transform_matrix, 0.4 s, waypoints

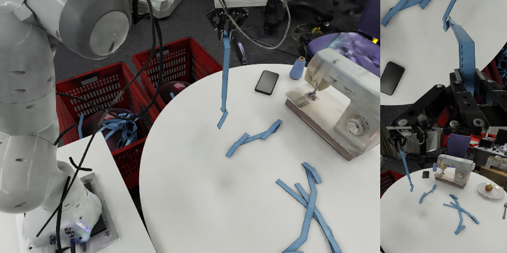R 619 179 372, 0 -1 -100, -91 40 0, 20. Camera 144 -432 843, 31 55 -77, 87 -49 0
matrix: -0.405 -0.915 -0.003 0.619 -0.914 0.405 -0.006 0.179 0.007 0.001 -1.000 0.372; gripper: 0.020

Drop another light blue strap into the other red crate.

matrix: -0.411 -0.911 -0.006 0.629 -0.911 0.411 0.001 0.178 0.001 0.006 -1.000 0.370; gripper: 0.000
